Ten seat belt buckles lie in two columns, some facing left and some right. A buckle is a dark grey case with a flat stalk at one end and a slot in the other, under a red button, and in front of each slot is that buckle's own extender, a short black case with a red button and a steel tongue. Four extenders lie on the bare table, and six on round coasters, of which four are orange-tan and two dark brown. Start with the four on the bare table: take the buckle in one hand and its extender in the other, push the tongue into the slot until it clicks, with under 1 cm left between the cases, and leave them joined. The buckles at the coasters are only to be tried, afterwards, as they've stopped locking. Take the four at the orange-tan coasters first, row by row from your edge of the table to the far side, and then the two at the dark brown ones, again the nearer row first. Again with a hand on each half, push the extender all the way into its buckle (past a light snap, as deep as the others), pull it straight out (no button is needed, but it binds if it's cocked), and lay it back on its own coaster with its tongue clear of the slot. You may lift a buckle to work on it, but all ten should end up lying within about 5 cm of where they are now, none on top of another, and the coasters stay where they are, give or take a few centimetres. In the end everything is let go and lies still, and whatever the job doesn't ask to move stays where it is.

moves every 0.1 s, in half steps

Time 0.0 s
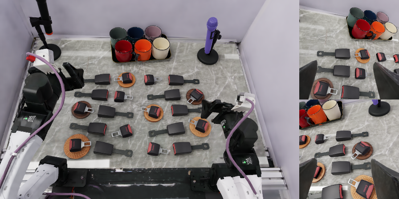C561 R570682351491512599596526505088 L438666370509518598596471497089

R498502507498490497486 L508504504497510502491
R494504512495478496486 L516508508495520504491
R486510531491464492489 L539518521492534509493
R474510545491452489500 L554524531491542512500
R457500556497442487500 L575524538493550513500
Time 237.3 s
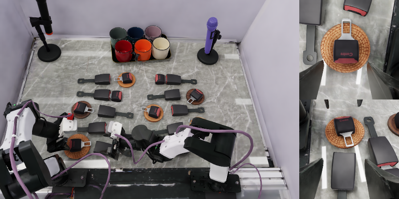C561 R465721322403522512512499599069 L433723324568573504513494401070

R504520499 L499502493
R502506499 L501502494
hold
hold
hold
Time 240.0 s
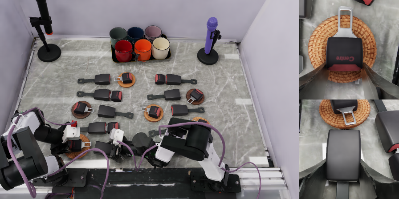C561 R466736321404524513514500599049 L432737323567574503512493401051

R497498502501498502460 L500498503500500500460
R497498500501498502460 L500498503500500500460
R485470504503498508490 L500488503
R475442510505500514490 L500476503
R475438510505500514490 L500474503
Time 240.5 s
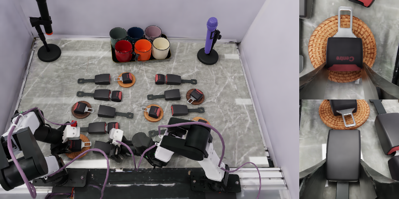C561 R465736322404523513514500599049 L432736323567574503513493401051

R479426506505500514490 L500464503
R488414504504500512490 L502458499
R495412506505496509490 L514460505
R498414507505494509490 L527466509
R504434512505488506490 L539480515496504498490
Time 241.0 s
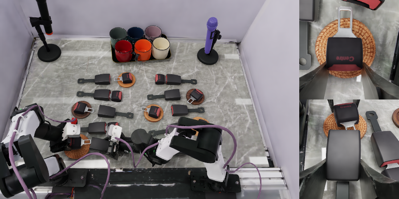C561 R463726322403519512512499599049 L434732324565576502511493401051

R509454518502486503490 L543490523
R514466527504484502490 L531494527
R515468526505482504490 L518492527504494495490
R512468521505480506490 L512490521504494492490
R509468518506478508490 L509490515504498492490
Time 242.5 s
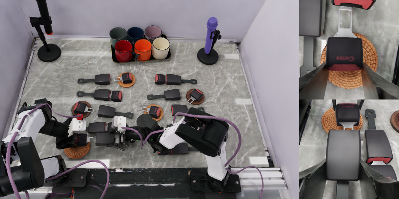C561 R468726328402521497496498600049 L438731327567574502511492401051

R515522493495498494490
R515522493495498494490
R514520492495498494490
R514520492495498494490
R514520492495498494490
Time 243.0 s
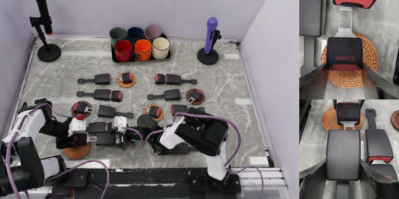C561 R469727328403522496496498600049 L438731327567574502511492401051

R512518493495500494490
R504502499
R497488502
R494484505
R495484504
R495484504
R495484504
R495484504
R495484504
R495484504
R495486504
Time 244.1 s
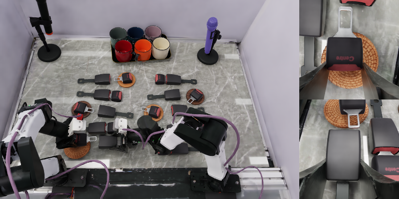C561 R471730327403525495495501600049 L438731328567574502511492401051

R495486504
R495490504
R497496502
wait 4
L498498494
L497498490
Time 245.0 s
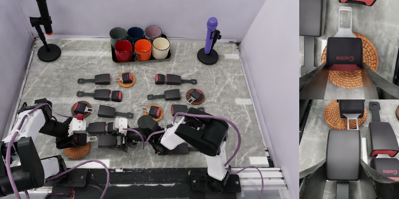C561 R470729327403524495495500600049 L438731327567574502511492401051

L497498490
L497498492
L498500494
L496500495
L496502495
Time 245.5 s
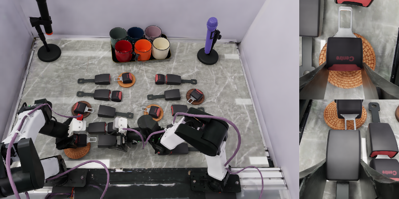C561 R470729327403524495495500600049 L439730326567574501511491401051

L498502497
L498502497
L498502497
L498502497
L499504496
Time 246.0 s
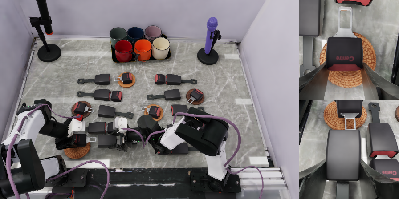C561 R470729327403524496495500600049 L438730327567574502511493401051

L499504496
L500502497
L500502497
L502502496
L502502496
R503498508503500500490 L506500498503504498490
R505496516505500504490 L509498498508508494490
R504496512 L512498496506510495490
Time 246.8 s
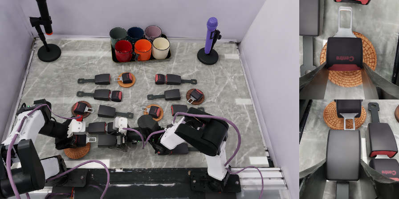C561 R470728328403523496496500600049 L438730327567575502509494401051

R503496510502500503490 L515498496504508495490
R499498498498500501490 L518496494498506494490
R495500491496500501490 L521498491495504494490
R493502485492500499490 L527496486492504493490
R491502482489502499490 L531496484489504493490
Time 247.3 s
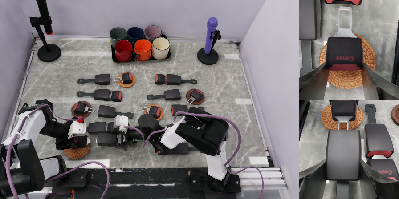C561 R470728328403522497497501600049 L439730326567574499505494400051

R489502476487504500490 L534496479485504494490
R486502473486504498490 L536496477482502493490
R488498479490502500490 L537492482485500491490
R485486484496500505490 L542486485489498483490
R483476491503500510490 L545480490493496475490
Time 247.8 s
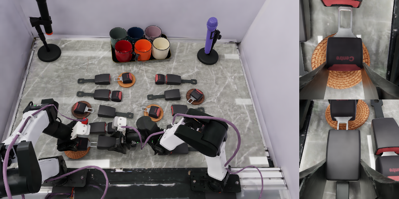C561 R470730325403525497499509600049 L440731323562578493503488401051

R481472492507498512490 L548478493494496472490
R478466492508498514490 L552476492494496469490
R475462491509498515490 L558474493494496466490
R473456491511496517490 L562470492493494462490
R473454491512496519490 L562470492493496462490
R473454491512496519490 L561470494495494461490
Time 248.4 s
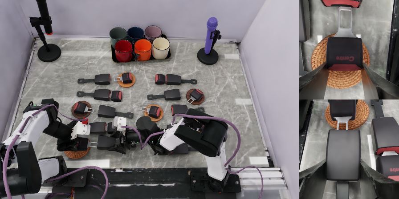C561 R470730325403526497500510600049 L439731323561579493503488401051

R474454492510496520490 L561470494495494461490
R474454492510496520490 L561470494495496461490
R473454491512496519490 L562470492495496461490
R473454491512496519490 L562470492495496461490
R474454492512496519490 L562470492495496461490
R474454492510496520490 L561470494495494461490
R473454491510496520490 L561470494495494461490
R473454491512496519490 L562470492495496461490
R474454492512496519490 L562470492495496461490
R474454492510496520490 L561470494495496461490
R473454491510496520490 L561470494495496461490
R473454491512496519490 L562470492495496461490
R500500500500500500490 L500500500500500500490
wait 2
L504498499
R502496503505498504490 L505496504501498494490
R505492506509494505490 L505492506505496491490
R509490511513492507490 L504488512507496487490
R510488510518490507490 L507486515509494483490
R513494510515492506490 L508486514508496484490
R512500503511492501490 L511488511506498488490
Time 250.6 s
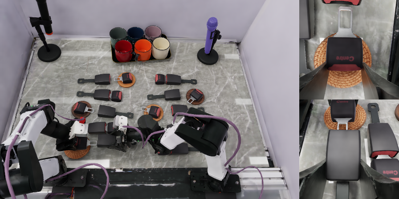C561 R470728327403522497497504600049 L439731324564576496505491401051

R509502498508494501490 L510490510504498492490
R509506495504494499490 L509492508504498492490
R510506497 L509492508502498493490
R510508497 L509492508502498493490
R510508497 L506494508502498493490
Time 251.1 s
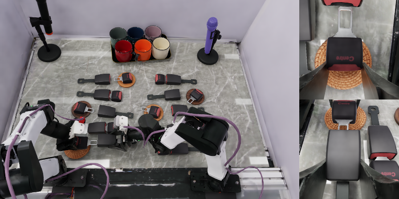C561 R470727327402521495495502600049 L440730324566575497505491401051

R508508497 L505494506
R506508495 L503496508
R505506496 L501496504
R503504498 L499498506
L498498504
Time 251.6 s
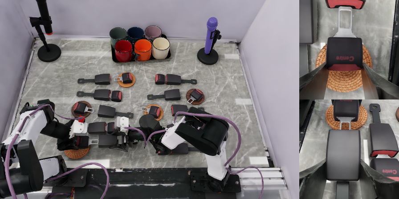C561 R471728327403522494494502600049 L441730325568573497506491401051

L495498504
L495498504
L497498502
hold
hold
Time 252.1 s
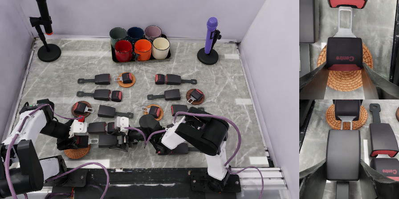C561 R471728327403522494494502600049 L440730325568573498506492401051

hold
R499500498 L503500498500504503490
R498500497 L506500495500508503490
R497500492 L511502494500512503490
R495500486500498500490 L514502492500514503490
R492498486494502499490 L517500489494508502490
R490496487490506500490 L517500487490500500490
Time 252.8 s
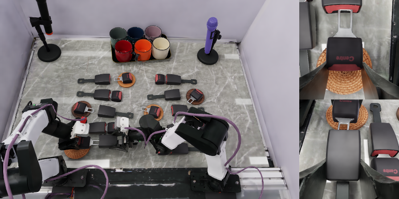C561 R471728326403522494494502600049 L442729324568573494500492400051

R487496483484508499490 L516500485484496502490
R487498480480510500490 L517500482482494503490
R486490485486508501490 L519498485484494499490
R487484493491506505490 L518496491489494496490
R488482497496504505490 L518494497492494493490
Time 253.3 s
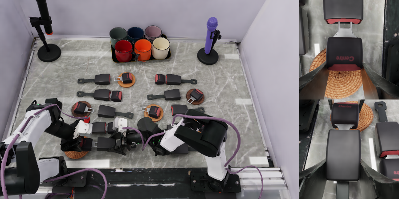C561 R469728324403522495497510599049 L445729322568573490501485401051

R484476499499502508490 L519492498495496491490
R483472498503500510490 L522490498496496488490
R480468497504500512490 L524488499497496487490
R482470499503500510490 L524488499497496487490
R483474501502502509490 L522490498497498487490
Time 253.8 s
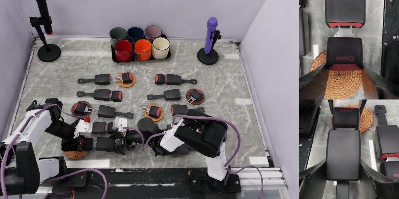C561 R469727323402520495497509599049 L445729322569572490502484401051

R483476501502502509490 L522490498499498488490
R483476501503502508490 L522490498499498488490
R484476502503502508490 L522490498499498488490
R484476502503502508490 L522490498499498488490
R484476502503502508490 L522490498499498488490
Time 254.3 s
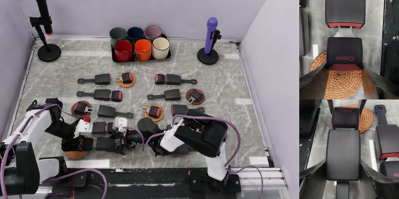C561 R469727323402521495497510599049 L445729322568572490503483401051

R486476501503500508490 L519490498499498488490
R484476499503500508490 L520490497500500487490
R484476499503500508490 L520490497500500487490
R484476499503500508490 L520490497500500487490
R484476499505500509490 L520490497500500487490
R484476499505500509490 L520490497500500487490
R484476499505500509490 L520490497500500487490
R497468512504498505490 L516486511499500493490
R508460524501498502490 L511480524500498497490
R525438542498494497490 L527460542494496492490
R536420556494490492490 L540446552490492487490
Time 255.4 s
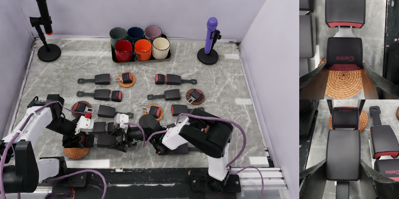C561 R471723327402521496499512599049 L447725326569571490502484401051

R550412555486486485490 L555438551481488485490
R558412546481482482490 L562438541472486484490
R568414529474480480490 L571438523462488484490
R574414514468480479490 L577438508455490481490
R580414499464482483490 L582436495449492484490
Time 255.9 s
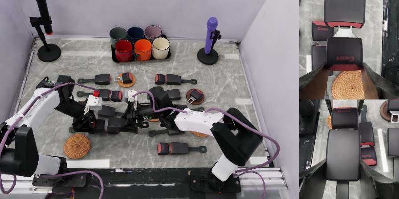C561 R483708338405530490498526597049 L460712336576563485504472404051

R581414488459486483490 L586434484448494485490
R584418475459488486490 L586432477446496486490
R585420470457490487490 L586430471446498489490
R585420462455492491490 L584428465444500490490
R584420458454492493490 L583426464445500492490
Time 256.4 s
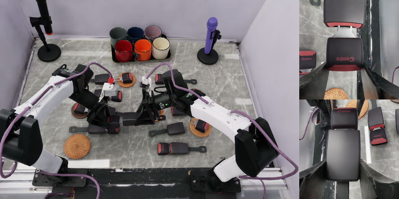C561 R498694338408535482501548588049 L475700334580552469501448415051

R582422452452494494490 L582426459444502493490
R580422446452496497490 L580424456445504494490
R578424440452498500490 L576424451446506496490
R574422435450500504490 L575422450446506496490
R570420431448500505490 L569418449448508498490
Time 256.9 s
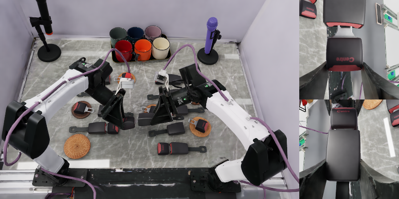C561 R512681332409533477506568574049 L489687327579540453497427432051

R566420429446502506490 L566416449447508500490
R562422424445502507490 L561412445448510502490
R559422419442504510490 L556410439448510502490
R545432427447504510490 L544420446457510500490
R535442437452504510490 L533430454463508498490
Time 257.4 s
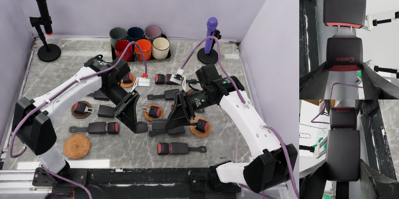C561 R522670322407526474508583556049 L499674318574530440497412453051

R520460457463502508490 L523450474474504495490
R509474473471500505490 L520466490484502492490
R504480482476498506490 L518474501492500486490
R499482486481498507490 L522474508497500480490
R497482487482496509490 L525474509503502475490
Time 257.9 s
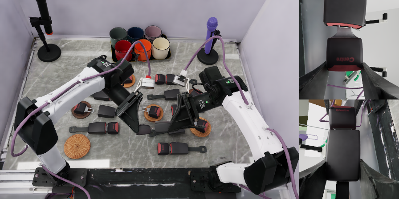C561 R524668319407524473507585551049 L500670315573525437499408462051

R497484487482496509490 L527474512505502471490
R497484490482498509490 L527474512507502469490
R497484490481498507490 L527474512507502469490
R497484490481498507490 L525474513507504469490
R497484490481498507490 L524474512508504468490
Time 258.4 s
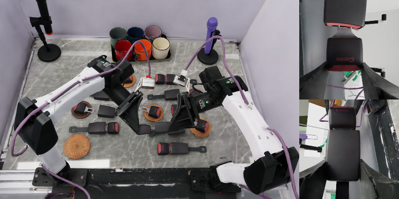C561 R524668319407524473507585552049 L501670315573525436500407463051

R497482490481498507490 L525474513508504468490
R497482490481498507490 L524476512508504468490
R497484490481498507490 L524474512508504468490
R497482490481498507490 L524474512508502468490
R497484490481498507490 L525474513510502470490
